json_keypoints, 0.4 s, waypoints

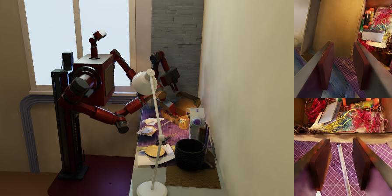R 492 100 77, 29 47 -84, 69 -71 -16, 25. L 529 267 197, 41 -7 -91, -57 -80 -20, 23. Camera 526 -1711 852, -10 93 -34, 99 11 0
{"right": {"points": [457.5, 44.3, 177.2, 476.7, 116.1, 80.4, 507.6, 84.5, 73.4]}, "left": {"points": [479.6, 275.5, 306.1, 516.9, 250.0, 192.9, 541.5, 284.4, 201.4]}}

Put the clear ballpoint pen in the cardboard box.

{"right": {"points": [441.9, 47.7, 161.7, 440.6, 86.2, 46.0, 476.8, 61.6, 45.7]}, "left": {"points": [480.3, 273.1, 305.2, 518.3, 248.0, 192.3, 541.9, 280.9, 200.5]}}
